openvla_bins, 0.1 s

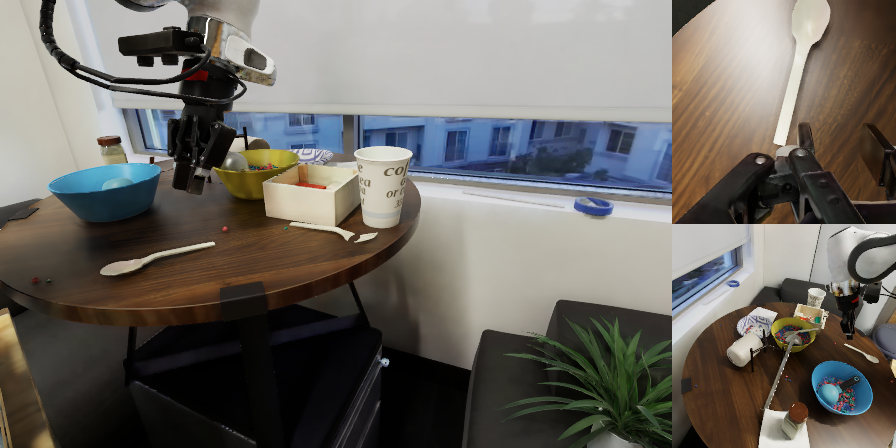R -213 -58 512, -23 97 7, -78 -22 58, 35. Camera 246, -2 -91 -42

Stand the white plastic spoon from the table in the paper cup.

131 132 126 128 132 130 103
